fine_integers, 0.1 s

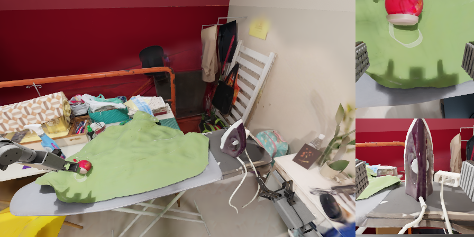R 502 -371 117, 92 33 22, 34 -94 -1, 81. L 507 452 152, 44 -3 -90, -9 -100 -1, 81. Base. Camera 55 -2 724, 82 0 -58, -1 -100 -1
50194,-37055,11713,-17765,-2996,-22216,8060,50743,45153,15191,30452,-1415,7062,8060,0,0,0

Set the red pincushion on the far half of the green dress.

50185,-37030,11689,-17770,-2970,-22205,8060,50746,45170,15198,30456,-1423,7065,8060,912,272,-53
